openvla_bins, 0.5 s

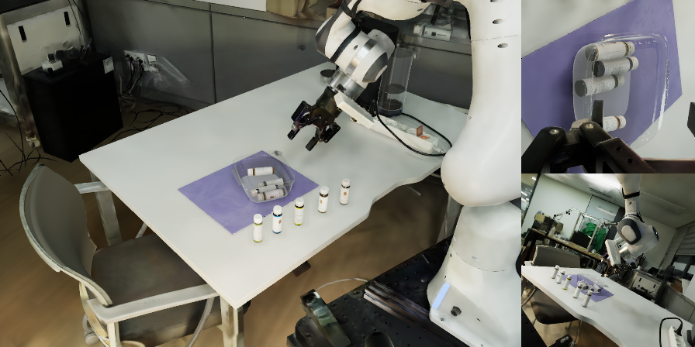R 107 -85 1292, -61 75 27, -72 -38 -58, 69. Camera 836, 0 -82 -58

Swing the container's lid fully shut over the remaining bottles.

128 128 128 128 128 128 203
